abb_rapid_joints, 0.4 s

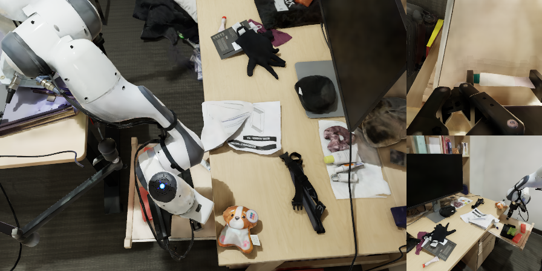R joints -54 64 4 -81 19 150 -79, 470 -536 -39, 22 6 -97, -21 98 2, 68. Camera 460 -835 1071, 5 46 -89, 99 -11 -1
MoveAbsJ [-54.2,64.3,4.2,-81.3,18.7,149.8,-79.1], vmax, fine, tool0;
g_MoveTo 68.4;

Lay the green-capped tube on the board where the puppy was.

MoveAbsJ [-53.1,68.2,2.9,-77.2,17.9,150.3,-78.1], vmax, fine, tool0;
g_MoveTo 28.1;
